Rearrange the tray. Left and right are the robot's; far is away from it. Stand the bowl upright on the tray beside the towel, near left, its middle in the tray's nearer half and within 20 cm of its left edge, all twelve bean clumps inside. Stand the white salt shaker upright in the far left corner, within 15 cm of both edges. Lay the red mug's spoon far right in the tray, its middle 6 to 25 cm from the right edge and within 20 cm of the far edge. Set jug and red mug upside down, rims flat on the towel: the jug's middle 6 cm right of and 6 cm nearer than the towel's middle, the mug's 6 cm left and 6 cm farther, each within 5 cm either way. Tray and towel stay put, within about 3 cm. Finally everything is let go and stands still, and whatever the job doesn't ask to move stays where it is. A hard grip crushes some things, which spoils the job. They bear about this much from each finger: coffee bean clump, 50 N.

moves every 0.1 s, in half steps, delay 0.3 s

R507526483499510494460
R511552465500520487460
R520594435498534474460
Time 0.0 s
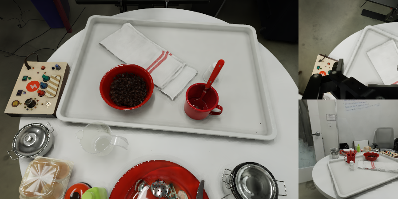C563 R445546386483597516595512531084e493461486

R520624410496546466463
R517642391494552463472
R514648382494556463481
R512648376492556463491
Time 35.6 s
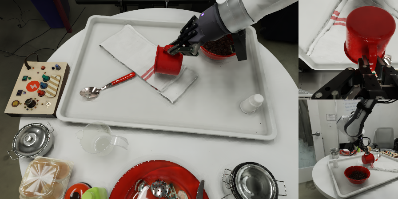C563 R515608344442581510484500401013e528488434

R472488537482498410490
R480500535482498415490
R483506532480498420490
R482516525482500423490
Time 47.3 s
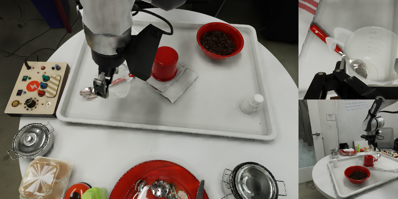C563 R470617322473596498488494401076e515495422

R473562620509474520490
R474556584508490507490
R469546562508498503490
R469526548509502500490
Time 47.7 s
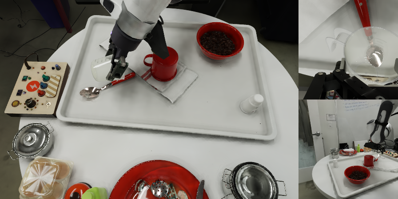C563 R468624338449585487518497402076e529495427

R474514545508504498490
R478510543510506497490
R479510545510506497490
R479510545510506497490
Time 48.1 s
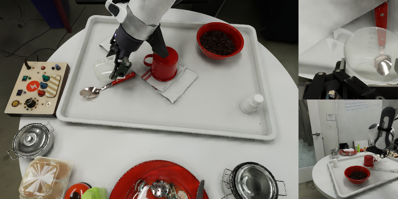C563 R467628340448584486521497402076e532497427

R479510545510506497490
R479510543509506495490
R486508537507504496490
R494506528507502496490
R503504523507500496490
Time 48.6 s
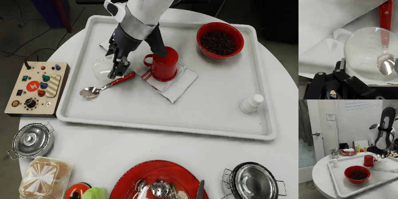C563 R465629342447584487520498402076e532497427

R506504520504500495490
R507502514
R507502510
R506502503
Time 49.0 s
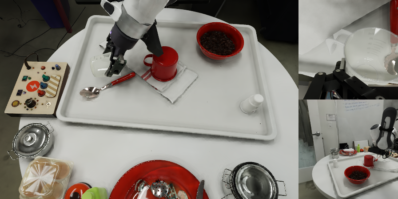C563 R463629344447584489519499402076e531497427

R504500500
hold
hold
hold
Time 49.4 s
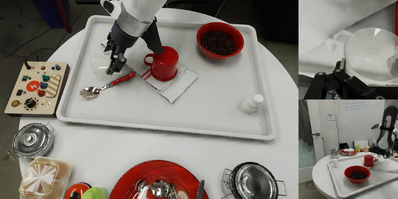C563 R464630346449585490519500402076e530496427

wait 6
R501500497500500500514
R501498497500500500508
R504500498503500485508
R504498498505500470500
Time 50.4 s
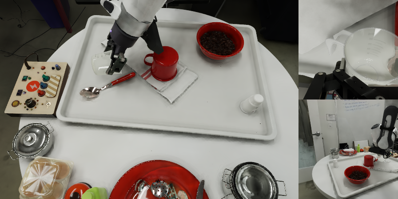C563 R464630346449585490519500402076e529495427

R495492496508500455500
R487480493511500444500
R486474491512500437500
R489474492510500434500
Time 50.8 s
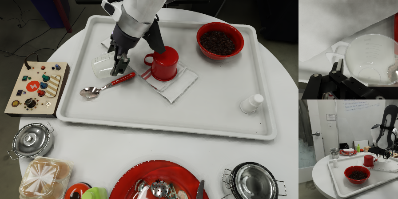C563 R467633347458591492519501402084e521492427

R494482494511500426500
R502496499514498420500
R504508500517498416500
R504516495517498412500
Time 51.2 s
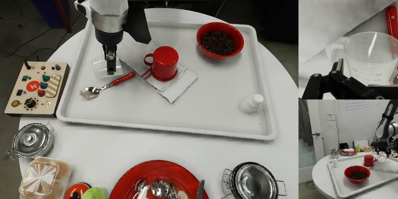C563 R466628346492600498518500402084e497486428

R504526491517500412500
R504540486516500410500
R502552483515500417500
R501558481514502425500
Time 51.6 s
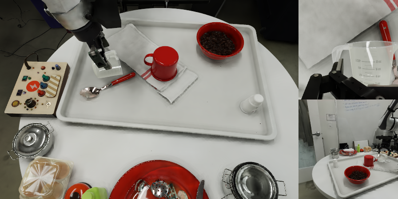C563 R467623348535593507519500402084e478488429

R501560481512502442500
R501558481509502457500
R502552483508502476500
R504546486507502487500
